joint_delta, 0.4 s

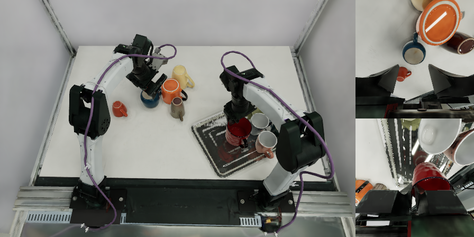R joints 23 96 78 -72 13 83, 276 -189 111, 10 -19 -98, -86 -50 1, 7. L joints -19 121 108 -58 8 19, 428 153 104, 24 -21 -95, -65 -76 0, 91. Camera -182 -6 940, 49 3 -87, 2 -100 -2

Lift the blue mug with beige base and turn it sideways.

R476481457529508539493 L503511482521519534501
